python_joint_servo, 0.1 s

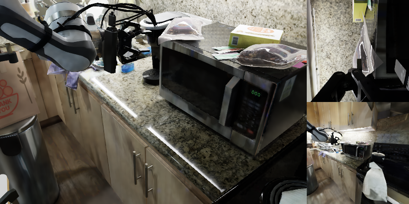R joints 30 3 -4 -121 -134 143 54, 675 266 321, 99 1 -12, -12 -1 -99, 56. Camera 308 -470 605, 39 75 -54, 88 -47 0
arm.servo_j([0.529, 0.057, -0.062, -2.104, -2.336, 2.491, 0.942])
arm.gripper.move(0.056)

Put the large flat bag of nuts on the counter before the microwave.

arm.servo_j([0.520, 0.166, -0.066, -2.018, -2.451, 2.428, 1.056])
arm.gripper.move(0.057)
